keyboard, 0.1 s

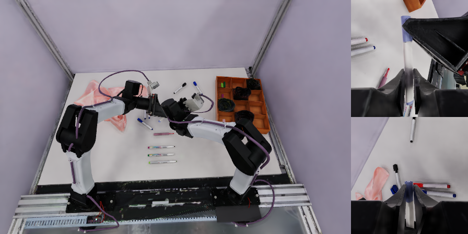R -3 731 532, 12 42 90, 61 68 -40, 12. L -53 750 490, 94 34 4, 31 -81 -49, 12. Camera 864, 0 84 54, 100 0 0

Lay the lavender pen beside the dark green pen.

R> x12 L> a1 f1 s2 k1 x12
